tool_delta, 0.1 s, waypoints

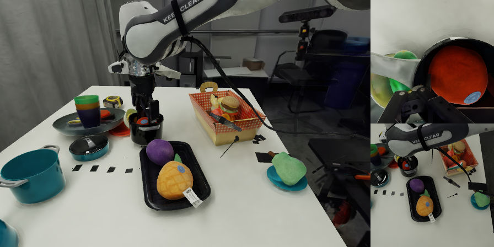R -127 333 609, 0 100 0, 59 0 -80, 75. Camera 399, 0 48 88, 100 0 0

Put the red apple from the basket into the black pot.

R501501484500500499499
